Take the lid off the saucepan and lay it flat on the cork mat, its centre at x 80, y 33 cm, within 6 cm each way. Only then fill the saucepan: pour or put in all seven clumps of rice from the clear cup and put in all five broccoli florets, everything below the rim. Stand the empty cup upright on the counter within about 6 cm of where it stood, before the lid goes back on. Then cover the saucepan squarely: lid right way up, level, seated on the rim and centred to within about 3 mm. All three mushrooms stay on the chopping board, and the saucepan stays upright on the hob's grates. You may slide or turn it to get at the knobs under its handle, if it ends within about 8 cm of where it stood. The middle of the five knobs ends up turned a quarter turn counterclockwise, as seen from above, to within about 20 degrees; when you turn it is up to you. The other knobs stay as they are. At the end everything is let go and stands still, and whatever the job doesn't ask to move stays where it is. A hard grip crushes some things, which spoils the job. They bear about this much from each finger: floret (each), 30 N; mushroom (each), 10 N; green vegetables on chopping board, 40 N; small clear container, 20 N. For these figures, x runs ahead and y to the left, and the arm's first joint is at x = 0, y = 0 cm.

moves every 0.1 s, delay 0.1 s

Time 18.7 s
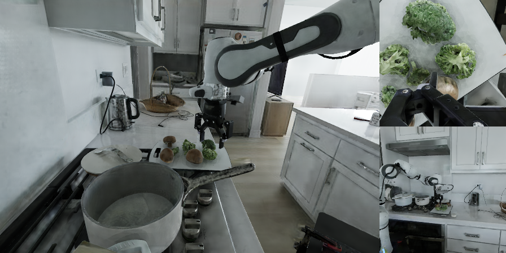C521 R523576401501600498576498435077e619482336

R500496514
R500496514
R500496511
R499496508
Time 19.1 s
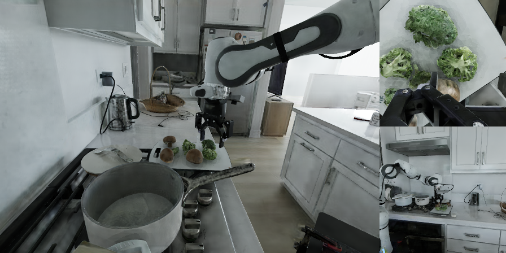C521 R524575404501600500575499434077e619482337

R498497504
R497498502
R497499500
R498500500
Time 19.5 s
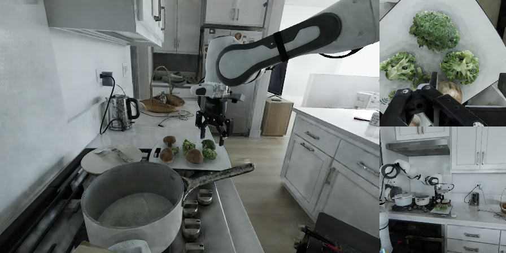C521 R524574405500600501575500434077e620482337

hold
hold
R499502499
R499502499
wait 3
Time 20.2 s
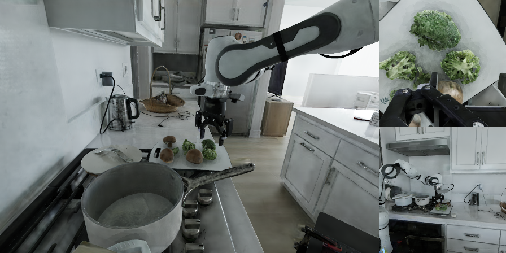C521 R524575405500600501575500434077e619482337

hold
hold
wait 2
R499513499499499500505
R498528499499499500505
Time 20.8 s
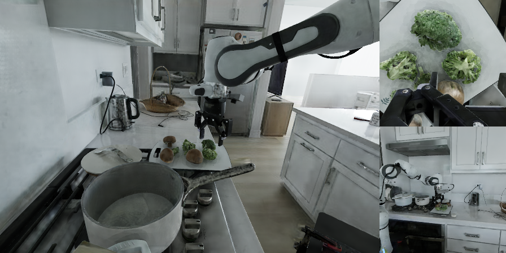C521 R523575405501600501575500434078e618482337

R498538499
R497543500
R498537499
R498529499
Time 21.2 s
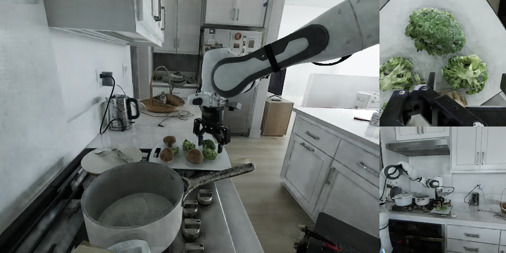C521 R523585405503600499575497434082e615483339

R499517499500499503500
R499508498501499503500
R499503498501499503500
R500501498501499503500
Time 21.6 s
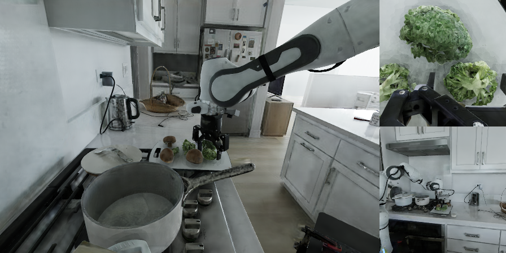C521 R523589405503600499575497434082e614484340

R500501498500499503460
R500501499500499503460
R501501498500499503460
R502500497500499502466
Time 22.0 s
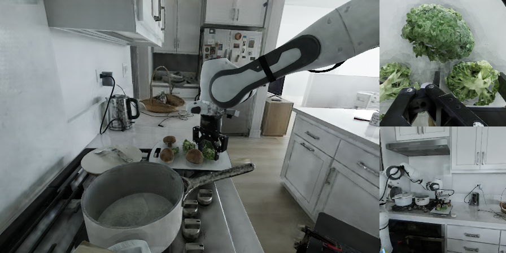C521 R522590405502600500575499434061e614484340

R502499497499499502475
R502499497499499501482
R501499498499500501482
R500500499499500501482
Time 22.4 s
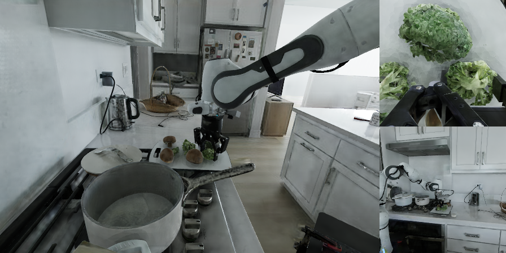C521 R523590405501600500576500434054e615484339

hold
hold
hold
hold
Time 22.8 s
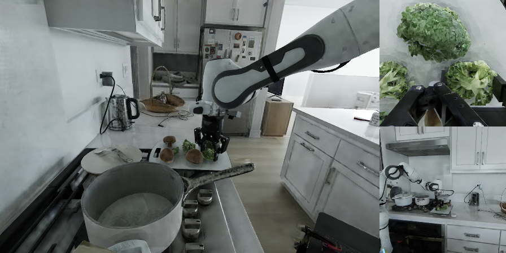C521 R523590404500600500576500435054e615483339

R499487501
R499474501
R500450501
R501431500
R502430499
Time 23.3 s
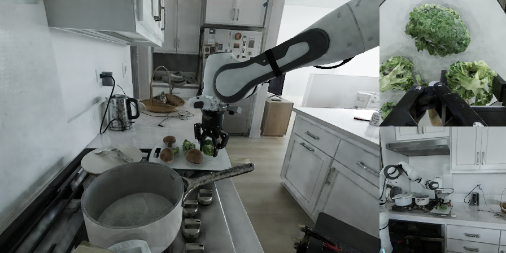C521 R522580405498600501576502435054e618482338

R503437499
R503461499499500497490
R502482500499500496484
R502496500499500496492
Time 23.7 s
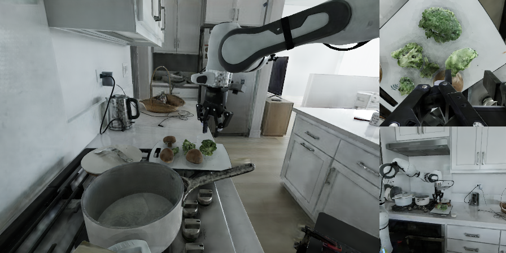C521 R522564405497600501576503435035e622481335

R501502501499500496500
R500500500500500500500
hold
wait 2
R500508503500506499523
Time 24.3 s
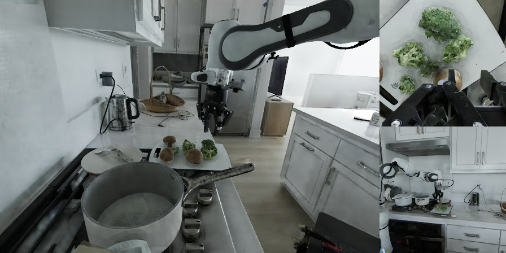C521 R522564404497600501576503435036e622481335

R500514505499510499523
R499519507499514498521
R497520507500514498512
R495519507500513499500
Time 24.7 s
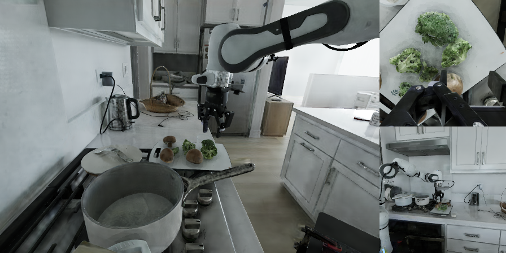C521 R524567405499600500570501429059e621481336

R495516507500512499500
R496514507501511499500
R496512507501511499500
R496511507501510500500
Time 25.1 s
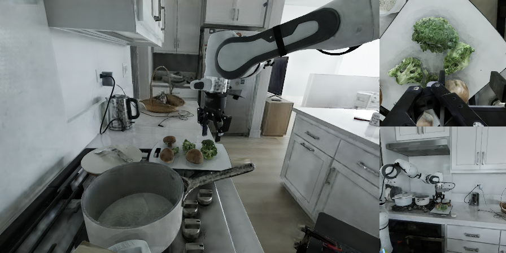C521 R523571406500600499564499423059e619482337

R496510506501509500500
R496508506501507500500
R497506504501506500500
R497504504501505500500
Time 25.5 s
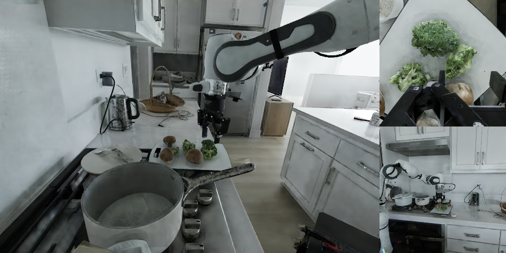C521 R523573407500600499560499420059e618482338

R497503503501504500500
R497503503501504500500
R497503503501503500500
R497503503
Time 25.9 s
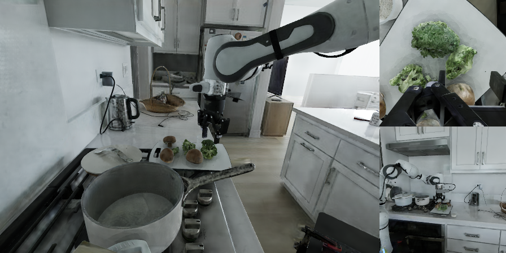C521 R523573407500600499559499419059e618482338

R497502502
R498501502
hold
hold
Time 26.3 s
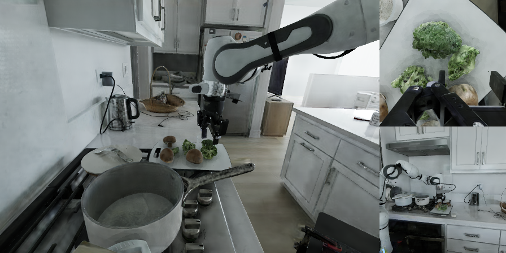C521 R522574408500600499557500418059e617483338

hold
hold
hold
hold
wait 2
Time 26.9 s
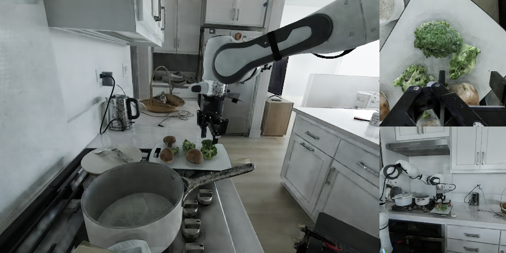C521 R522574408500600500558500418059e617483339

hold
hold
R501514501
R501528501
R500537501
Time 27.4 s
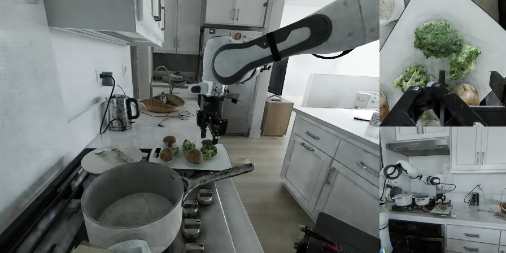C521 R522576408500600500558500418059e616483339

R501542500
R502535499
R502526499
R503514498
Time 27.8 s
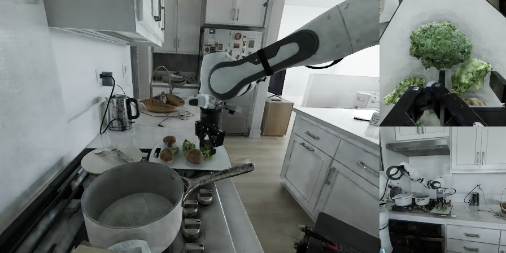C521 R521587409502600500558499418059e613484341

R503505498
R503501498
R503500498
R503500498501500501460
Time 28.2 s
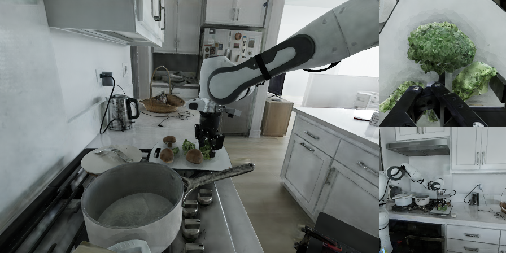C521 R521588409502600500558499418059e612485341

R503500498501500501460
R504500497501500501460
R504500497501500501469
R504499497500500501478
